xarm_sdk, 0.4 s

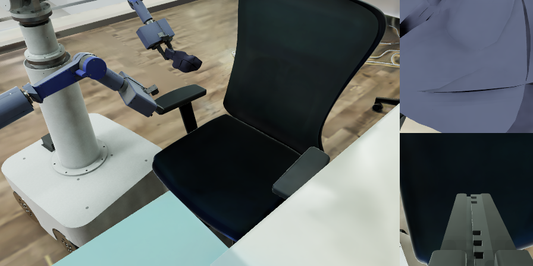R 308 74 765, 31 61 -73, 90 -44 1, 0. L 43 423 741, 70 -5 -71, -7 -100 0, 42. Camera 906 -510 1353, -46 62 -64, 80 60 0
right.set_servo_cartesian([308.0, 73.6, 764.9, 179.2, -42.9, 64.4])
right.set_gripper_position(0)
left.set_servo_cartesian([42.8, 423.4, 741.5, -179.7, -44.9, -4.3])
left.set_gripper_position(440)

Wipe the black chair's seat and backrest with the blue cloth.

right.set_servo_cartesian([304.1, 96.2, 758.4, 179.1, -42.9, 66.8])
left.set_servo_cartesian([44.7, 423.8, 739.8, -179.3, -45.0, -4.9])
left.set_gripper_position(308)
